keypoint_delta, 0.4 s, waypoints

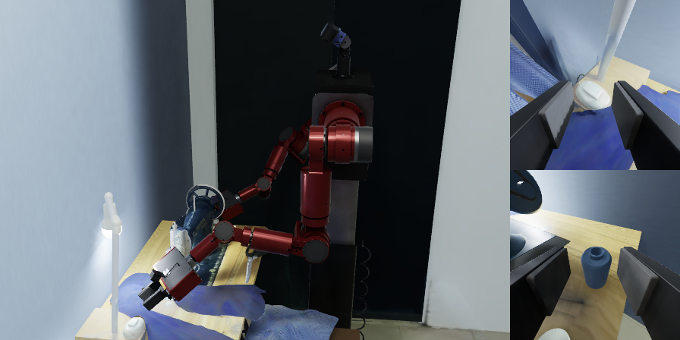R -202 893 1903, -86 37 -35, -37 0 93, 45. L -290 823 1239, -75 56 -37, -44 0 90, 37. Camera 932, 0 34 94, 100 0 0

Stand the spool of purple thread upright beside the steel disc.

R513486506498500504501500496 L500500500502500496498500504
